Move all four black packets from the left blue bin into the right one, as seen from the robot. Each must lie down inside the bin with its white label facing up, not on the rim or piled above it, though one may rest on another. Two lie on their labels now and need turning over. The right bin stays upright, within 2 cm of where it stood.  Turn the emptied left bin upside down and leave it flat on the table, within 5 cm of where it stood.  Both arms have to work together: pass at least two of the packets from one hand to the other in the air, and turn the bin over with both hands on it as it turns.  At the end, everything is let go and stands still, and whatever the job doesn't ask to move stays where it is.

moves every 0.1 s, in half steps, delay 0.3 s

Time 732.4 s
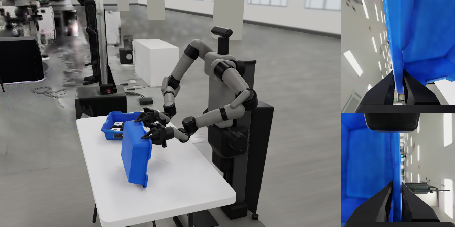C520 R456651634431499427499400502016e501632748 L467652590410504456503600502015e587618621

R507514498
R507514498
R507514498
R505514498
R505514498
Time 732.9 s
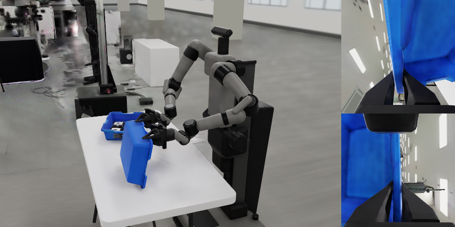C520 R456651634432497427502400502016e503635749 L468652590411500455499600502015e589624623

R505514498
R525522502505498498509 L517504506494504498509
R542530507506498496500 L536510513494504498500
R562542510507496492500 L554522521493506495500
R567550514507498492500e532546524 L564530523496508494500
R560550515507498492500e536552524 L558534521496508492500
R557560518507500486500 L558544523500510489500
R556562522509502486500 L560546522500512487500e559506519
R553558519509502486500 L556552520501512485500e558516527
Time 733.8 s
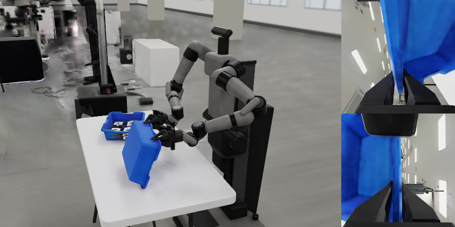C520 R468654635433498426502400501017e506639751 L479655593409499458500600499015e599626625

R548558521507502486509 L554556521502512484509
R549572524511502483500e541540523 L556564520504514482500
R546578525511502483509e544542524 L554568521505514481509e551534546
R546588525513502477500 L552578521506514477509e548538551
R548600526514502478509 L558590523509514476509
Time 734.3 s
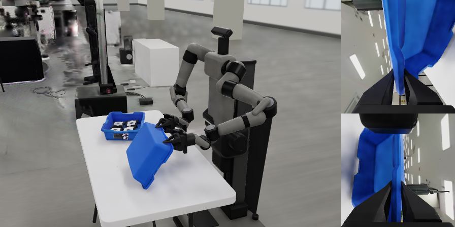C520 R482661638434502425495400501019e512646754 L491661596406504466504600499020e613629630

R546602525517500476509 L554592521509514476500
R544610526518500474509 L552600521508514473509e525522532
R500500500500500500509 L500500500500500500509
R500500500500500500500 L500500500500500500500
R496492499498500499509 L495492496498502499509
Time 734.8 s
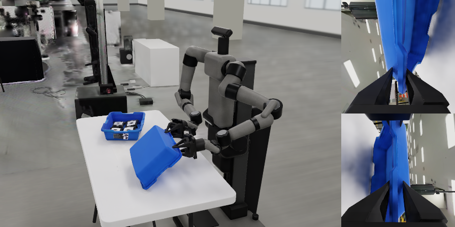C520 R493670640435508425486401501028e520652756 L502670599403511477511599501029e621635639

R497498501500500500495 L499496496496502499495
R497498501500502500495 L498494495494500498495
R496496501500502500495 L496492494494500498495e497482484
R501504503501502498509 L501500496495502496509
R507514505501502496500 L508514501496504492500e507520522
